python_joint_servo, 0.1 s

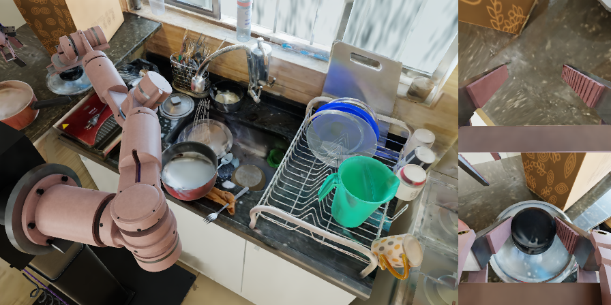R joints -6 116 50 -34 46 55 -2, 414 250 423, 34 66 -67, 89 -45 1, 63. L joints -128 -57 100 -141 -64 136 -29, 388 451 409, 31 1 -95, -63 -75 -21, 81. Camera -138 -661 1162, 53 29 -79, 48 -88 0
right.servo_j([-0.103, 2.020, 0.874, -0.588, 0.796, 0.963, -0.032])
right.gripper.move(0.063)
left.servo_j([-2.241, -0.989, 1.741, -2.455, -1.116, 2.382, -0.507])
left.gripper.move(0.081)

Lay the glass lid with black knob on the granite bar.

right.servo_j([-0.070, 2.134, 1.013, -0.316, 0.784, 0.829, -0.213])
right.gripper.move(0.022)
